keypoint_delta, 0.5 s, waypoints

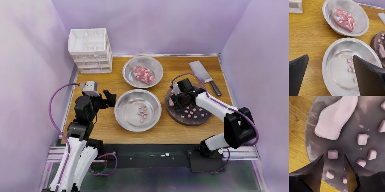R 216 895 437, -21 91 35, 86 0 51, 38. L -195 717 417, 24 25 94, 94 -30 -16, 86. Camera 965, 0 87 50, 100 0 0

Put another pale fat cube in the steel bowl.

R499514501503500503495500499 L500500500500500500500500500
